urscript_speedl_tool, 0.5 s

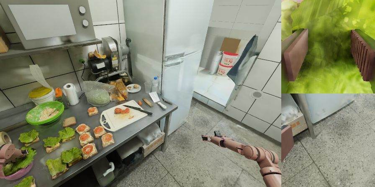R 463 734 515, 1 68 73, 100 -2 1, 81. L -710 714 360, -33 87 37, 75 1 66, 41. Base. Camera 818, -1 58 81, 100 1 0

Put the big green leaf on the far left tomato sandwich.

speedl(in_tool([0.000, 0.000, 0.000, 0.00, 0.00, 0.00]), a=5) # right
rq_move(0) # right
speedl(in_tool([0.034, -0.005, -0.061, 0.01, 0.01, 0.00]), a=5) # left
rq_move(141) # left
set_base([0.000, 0.000, 0.000])
